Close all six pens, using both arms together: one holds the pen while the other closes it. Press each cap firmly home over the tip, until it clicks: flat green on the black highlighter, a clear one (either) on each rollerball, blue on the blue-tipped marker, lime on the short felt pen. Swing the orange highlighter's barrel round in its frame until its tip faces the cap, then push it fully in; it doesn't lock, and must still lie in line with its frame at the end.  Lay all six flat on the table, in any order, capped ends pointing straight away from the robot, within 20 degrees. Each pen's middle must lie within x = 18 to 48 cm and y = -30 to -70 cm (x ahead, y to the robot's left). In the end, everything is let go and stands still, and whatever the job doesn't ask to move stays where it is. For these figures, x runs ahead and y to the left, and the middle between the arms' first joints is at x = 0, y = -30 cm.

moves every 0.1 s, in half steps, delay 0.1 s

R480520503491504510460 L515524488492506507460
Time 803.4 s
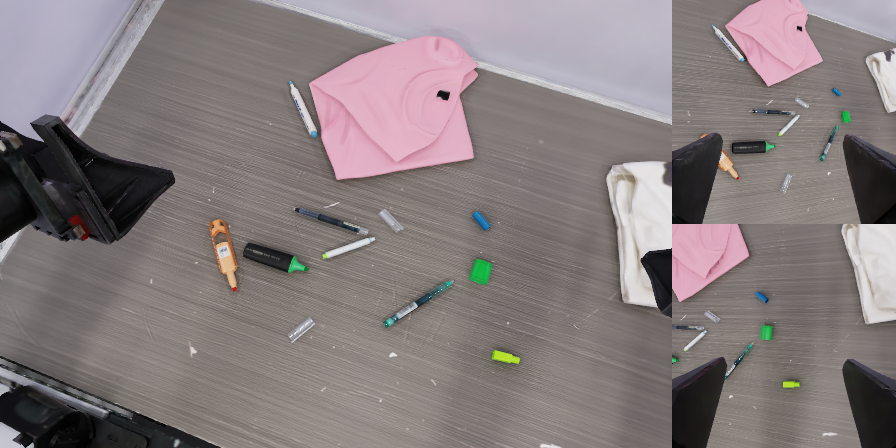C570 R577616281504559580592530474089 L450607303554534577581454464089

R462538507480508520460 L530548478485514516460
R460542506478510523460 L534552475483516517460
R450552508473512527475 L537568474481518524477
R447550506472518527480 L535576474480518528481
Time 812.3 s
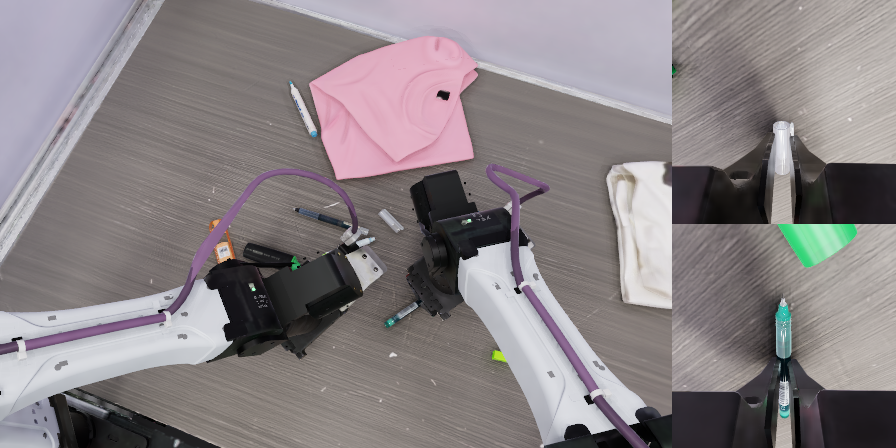C570 R529687289514599509555499416008 L486686280528593523564500423011

R499460498500502500493 L490464495499498503490
R492436484506502504493 L490464495
R484412474513500508492 L490464497
R480400469519500510492 L499464498
R470400451527500516492 L523442500495498491490
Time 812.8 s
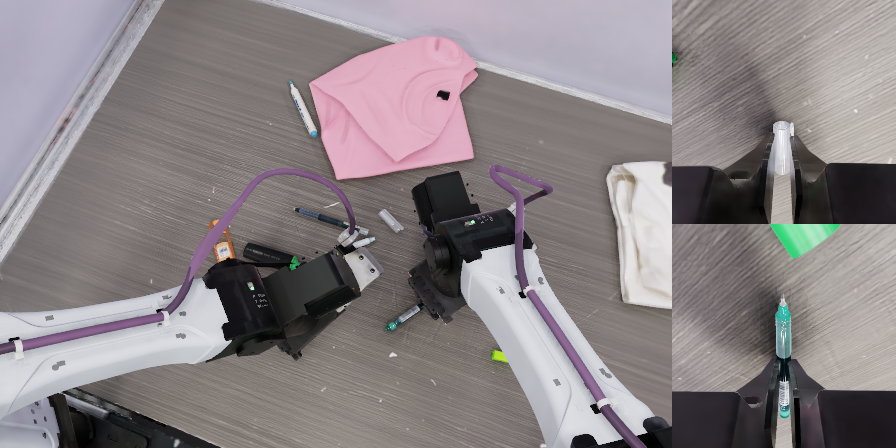C570 R529683287514599509555499416009 L484686279525594522565500424011

R459414438529500521492 L543420501489498483490
R452436432527500522492 L558408502486496478490
R442444438532500529492 L571416498478496470490
R438446446538500533492 L576432487469496468490
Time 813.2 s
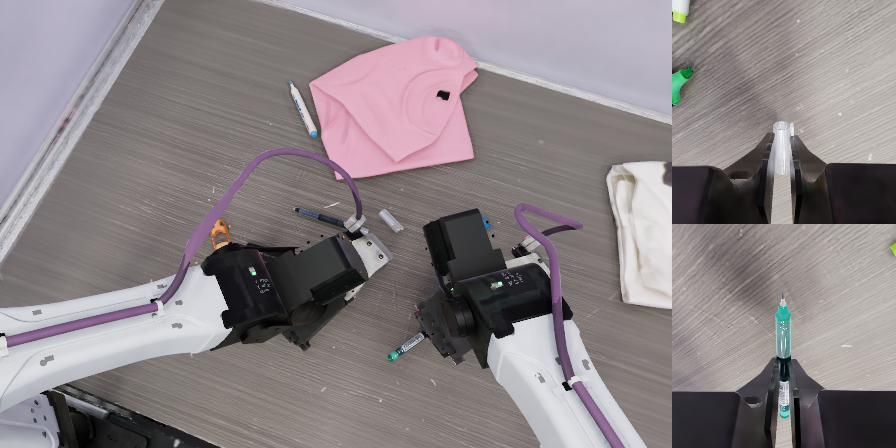C570 R528673275510598518556510418009 L489679281530593520565496424011

R445456454534500530492 L565450481469498473490
R443454455536498534492 L577456478464498471490
R441454453539498537492 L585458478461498467490
R450466463531498533492 L575458479466498470490
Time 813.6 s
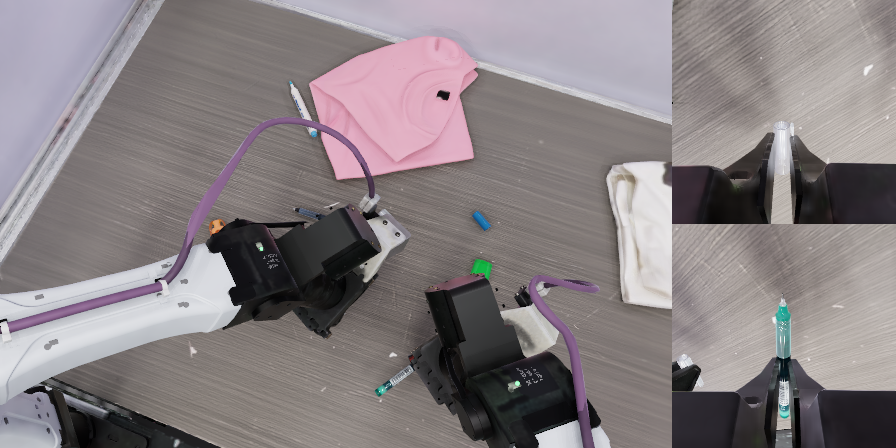C570 R523670265500595531555526421009 L498675282540591510565480427011

R462466471534496535492 L587454481464500466490
R473470489537496538492 L598450482460502461490
R478480493528496530492 L618446485457502456490
R476474504521496524492 L626446484453504453490
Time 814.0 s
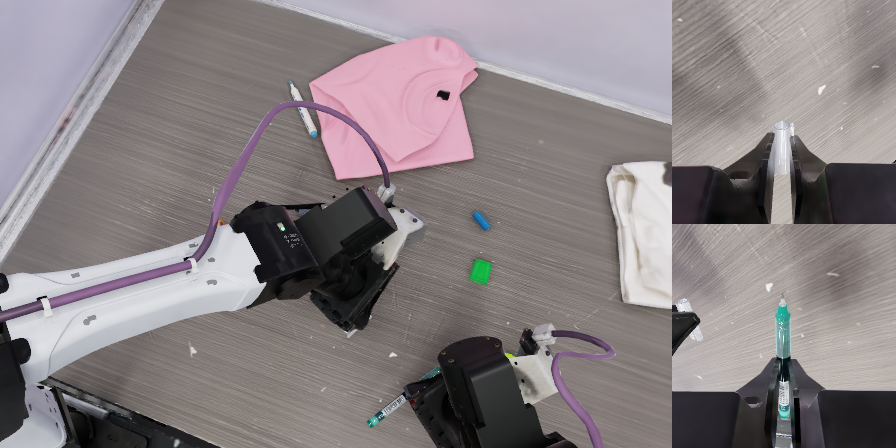C570 R521670256489590542553541426009 L507674281549587496563462432011

R475464524517498517492 L624444479451506454490
R478474521512498515492 L621442476451508454490
R481478513509498512492 L594440477462508460490
R483480512507498512492 L584440478466510464490
